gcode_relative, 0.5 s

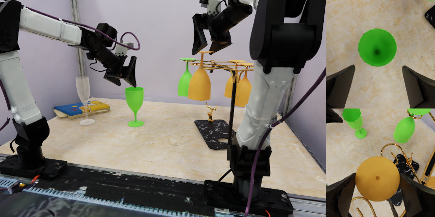R 318 -168 346, 58 65 -49, 74 -68 -3, 75. L 373 141 204, 72 -36 -59, -39 -92 8, 87. Camera -473 -203 403, 92 20 -33, 22 -98 0

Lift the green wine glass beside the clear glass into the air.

T1 G91 G1 X7.9 Y-12.8 Z-2.8 A-0.2 B-0.5 C0.0 S65.0
T2 G91 G1 X0.5 Y-0.1 Z-6.2 A2.5 B-0.1 C-0.9 S86.8
